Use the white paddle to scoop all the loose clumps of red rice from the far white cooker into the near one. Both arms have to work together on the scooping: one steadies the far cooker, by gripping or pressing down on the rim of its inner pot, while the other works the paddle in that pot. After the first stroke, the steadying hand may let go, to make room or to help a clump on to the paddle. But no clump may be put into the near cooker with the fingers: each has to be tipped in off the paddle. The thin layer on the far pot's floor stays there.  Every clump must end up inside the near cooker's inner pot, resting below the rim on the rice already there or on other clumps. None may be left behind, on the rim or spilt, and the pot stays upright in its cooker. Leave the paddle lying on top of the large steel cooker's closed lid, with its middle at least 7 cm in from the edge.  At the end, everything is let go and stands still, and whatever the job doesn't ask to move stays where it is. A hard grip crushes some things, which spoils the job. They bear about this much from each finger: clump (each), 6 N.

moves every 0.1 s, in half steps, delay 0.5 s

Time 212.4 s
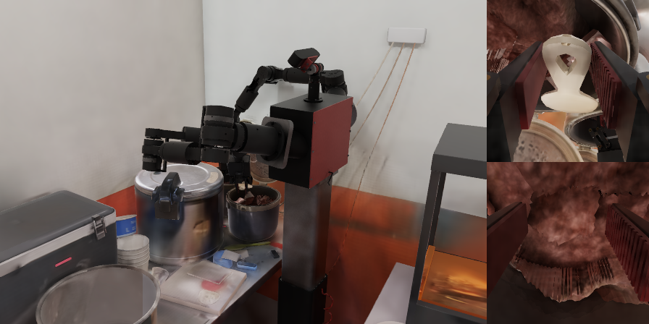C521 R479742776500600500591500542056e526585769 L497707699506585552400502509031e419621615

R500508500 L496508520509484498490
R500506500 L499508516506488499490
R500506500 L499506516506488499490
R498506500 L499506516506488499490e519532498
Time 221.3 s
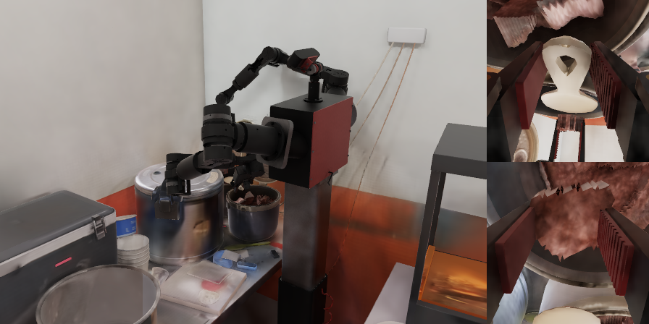C521 R472709769499600498593501536040e531562764 L492712716484572568407511466031e436643616

L489500522
L486500526
L488500526
L486500528
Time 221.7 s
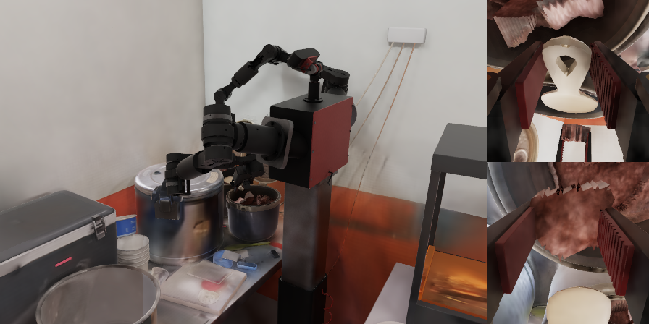C521 R470705766499600499594501535040e531560761 L492712716484572568407511466031e436643616

L486500526
L486500526
L492500517
R500502498 L492500517
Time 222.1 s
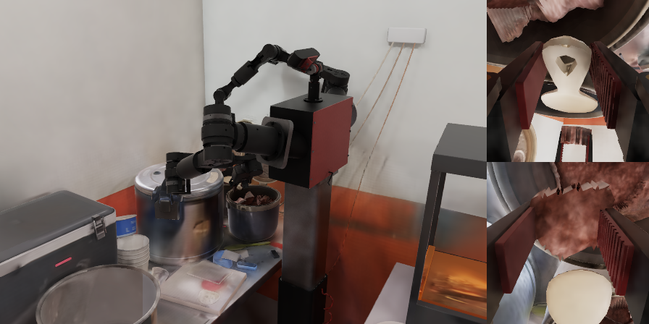C521 R470704766499600499594501535040e531559761 L490712720483572568407511466031e436642617

R503502496 L491500523
R503502496 L488498526
R503502496 L486498526
R503502496 L486500526
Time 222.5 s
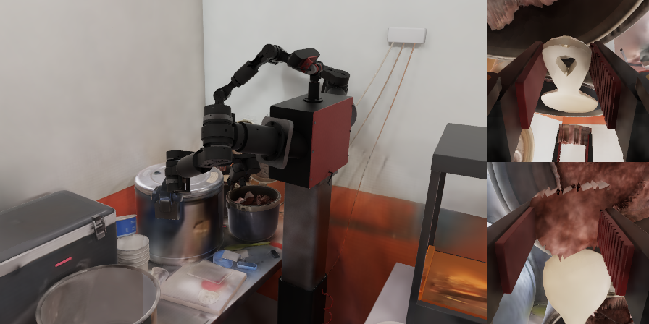C521 R470704766499600499594501535040e531559761 L488713725483572568407511466031e436641618

R503502496 L486500526
R503500496 L489500524
L492500517
L495498515
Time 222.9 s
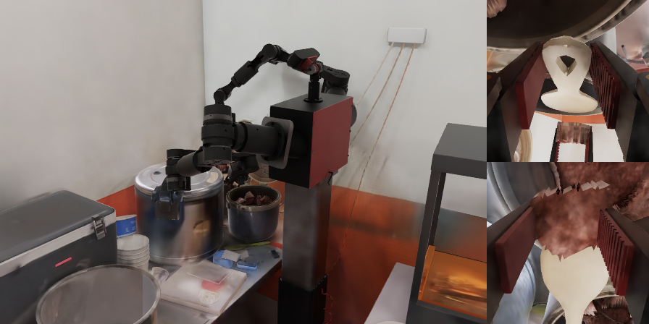C521 R470704765499600499594501535040e531559761 L486713729483572568407511466031e436640619

L493496515e500484510
L492496517e498484510
L491496514
L493496513
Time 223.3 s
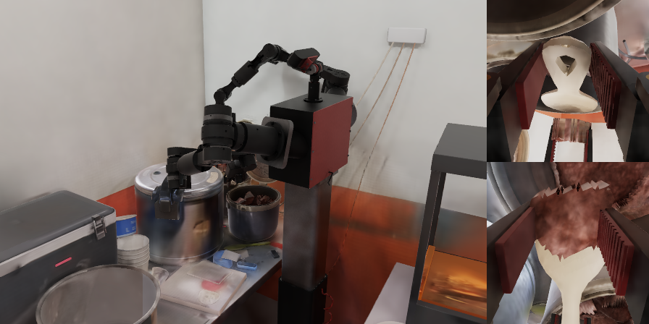C521 R470704765499600499594501535040e531559760 L483713734483572568407511466031e436638620

L495498513
L496498511
L496498509
L496498509
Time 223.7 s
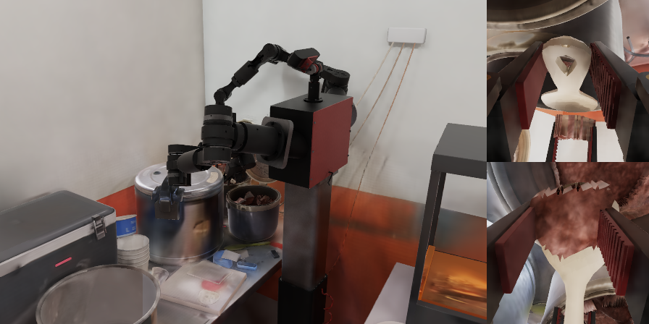C521 R470704764499600499594501535040e531559760 L483712737484572568407511466031e437636622

L494498509
L496498507
L497498505
L499498506
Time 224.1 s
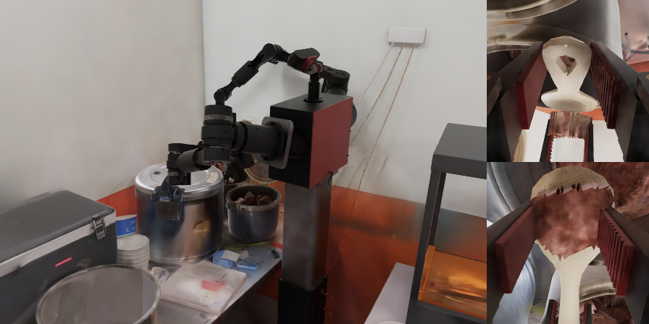C521 R470704764499600499594501535040e531559760 L481712740483572568407511466031e437635622

L499498506
L497500505
L497500504
L499498504
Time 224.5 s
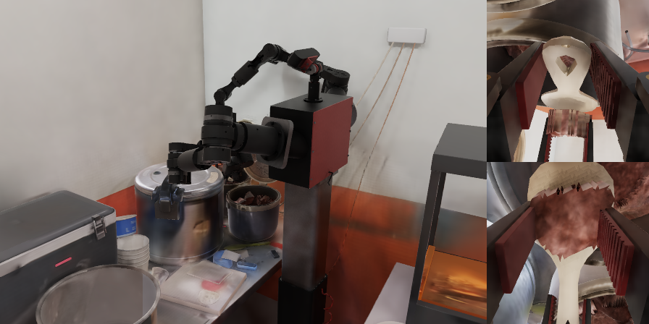C521 R470704764499600499594501535040e531559760 L480712741483572568407511466031e437635623

L499498506
L497498505
L497500504
L499500504e499488506
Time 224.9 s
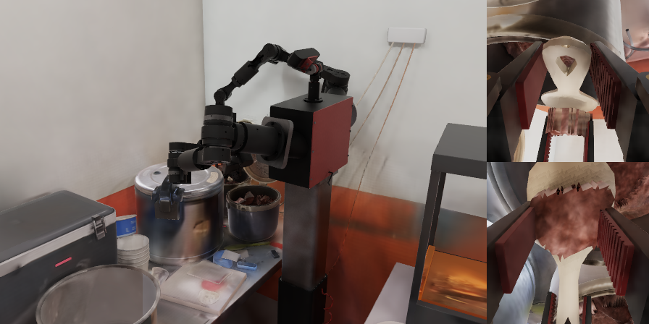C521 R470704764499600499594501535040e531559760 L479711742483572568407511466031e437634623

L499498506e499486506
L497498505
L497498504
hold
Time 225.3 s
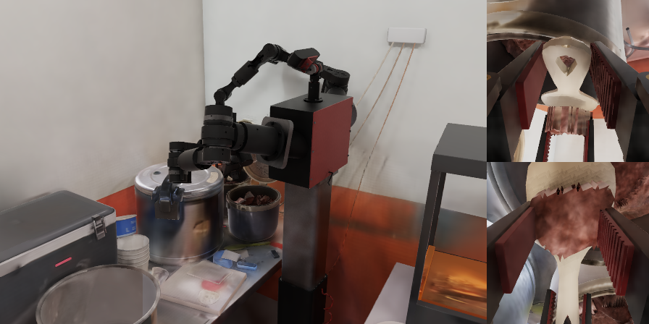C521 R470704764499600499594501535040e531559760 L479711743483572568407511466031e438634624

hold
hold
hold
R500498500500500500528
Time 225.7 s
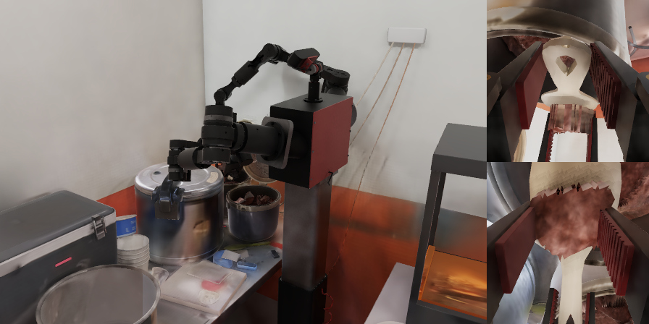C521 R470704764499600499594501535040e531559760 L479711744484572568407511466031e438632624

R500496500498500500528
R500486500500500500520
R500476498
R498476500
R500476500
R500472500
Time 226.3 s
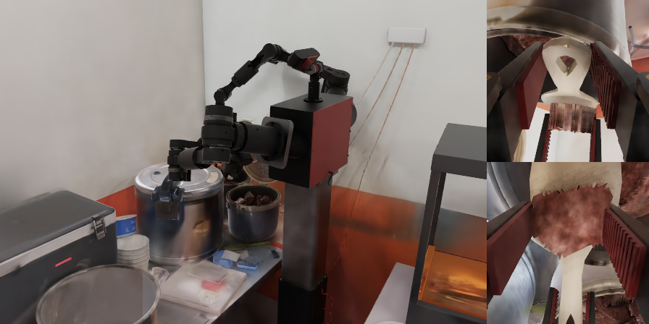C521 R470704764499600499594501535055e532559760 L479711744484572568407511466031e438632624

R500470500
R500480500
R500492502 L506500491
L514498481500498498490
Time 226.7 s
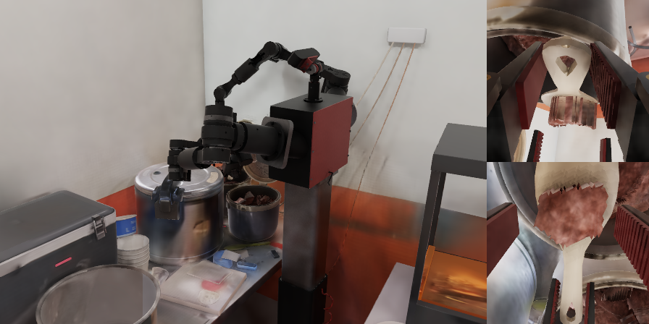C521 R470700764499600499594501535067e533556760 L479711744484572568407511466031e438632624

L519498475
L518498475498498500490e500494502
L515498477e499492504
L517496479498500500490
